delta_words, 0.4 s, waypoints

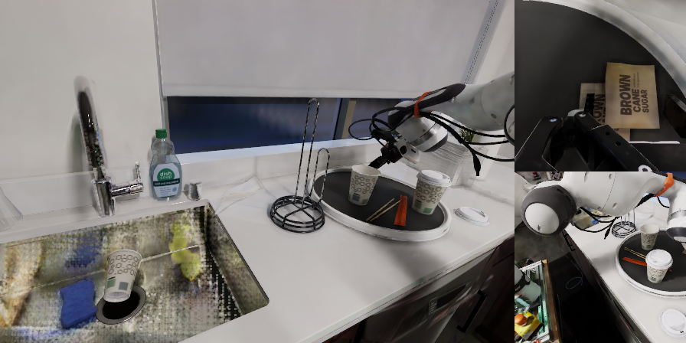R 465 384 932, -46 83 31, 65 7 76, 66. Camera 421, 3 40 92, 100 -7 0

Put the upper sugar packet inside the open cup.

R down 4 away 5 tipaway 1 close 32
